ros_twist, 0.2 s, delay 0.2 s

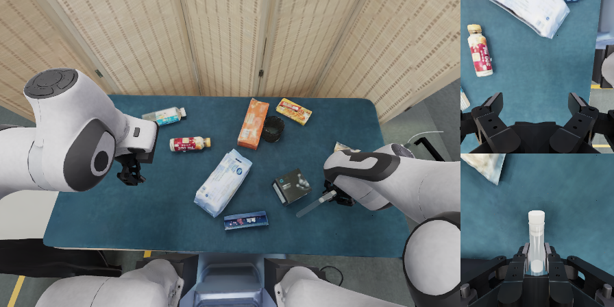R 321 -367 48, -13 19 -97, -84 -54 0, 18. L 328 244 310, 0 -1 -100, -100 0 0, 85. Camera 135 -14 865, 39 3 -92, 5 -100 -2

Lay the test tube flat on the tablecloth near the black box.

right_twist: {linear: {x: 0.000, y: 0.000, z: -0.001}, angular: {x: 0.00, y: 0.00, z: 0.00}}
right_gripper: {position: 0.000}
left_twist: {linear: {x: 0.000, y: 0.000, z: 0.000}, angular: {x: 0.00, y: 0.00, z: 0.00}}
left_gripper: {position: 0.085}
